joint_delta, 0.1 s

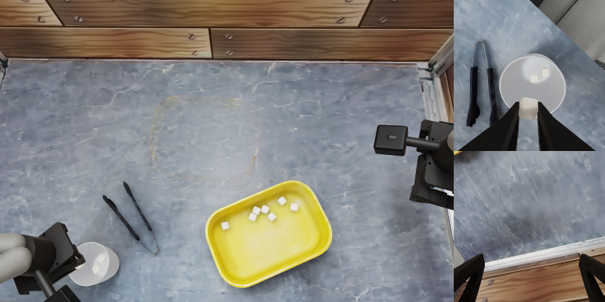R joints -74 66 -78 -97 11 35 -63, 423 -333 207, -1 0 -100, 96 -27 -1, 89. L joints -61 89 -84 -117 -28 -28 -45, 258 270 142, -5 -19 -98, -64 76 -11, 17. Camera 254 -24 777, 33 4 -94, 4 -100 -3

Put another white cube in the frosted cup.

R500500500500500500500499 L541461489521463540529495
